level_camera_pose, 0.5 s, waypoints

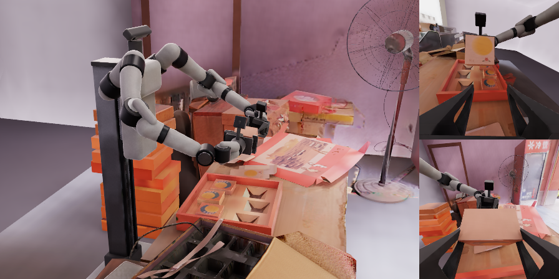R 134 574 1614, 34 -4 94, 94 8 -33, 80. L 169 612 1774, -45 3 -89, -88 -16 44, 58. Camera 824, 0 34 94, 100 0 0
R533643654534496594594508467080 L542653694455503411412484544058

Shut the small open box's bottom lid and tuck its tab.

R535646651526517595596492475076 L543655699449526418414494551053
